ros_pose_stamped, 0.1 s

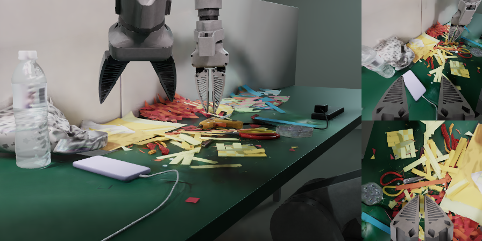R 528 37 69, -2 -4 -100, 91 41 -4, 15. L 464 433 147, 45 -46 -76, -71 -70 0, 119. Camera -28 1022 239, 55 -82 -18, -83 -55 0
right_pose: {position: {x: 0.5279, y: 0.0365, z: 0.0691}, orientation: {x: 0.543, y: 0.840, z: -0.022, w: 0.001}}
right_gripper: {position: 0.0148}
left_pose: {position: {x: 0.4639, y: 0.4333, z: 0.1470}, orientation: {x: 0.867, y: -0.362, z: 0.317, w: 0.131}}
left_gripper: {position: 0.1186}

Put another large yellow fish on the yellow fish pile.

right_pose: {position: {x: 0.5081, y: 0.0507, z: 0.0692}, orientation: {x: 0.531, y: 0.847, z: -0.031, w: -0.002}}
right_gripper: {position: 0.0000}
left_pose: {position: {x: 0.4637, y: 0.4333, z: 0.1468}, orientation: {x: 0.867, y: -0.362, z: 0.316, w: 0.132}}
